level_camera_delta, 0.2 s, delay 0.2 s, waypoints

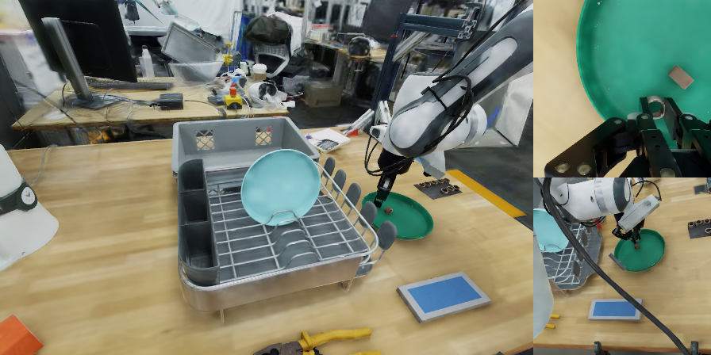R 340 460 554, 0 100 0, -49 0 -87, 18. Camera 480, 3 58 81, 100 -5 0

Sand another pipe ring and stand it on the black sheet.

R500480500500501500482
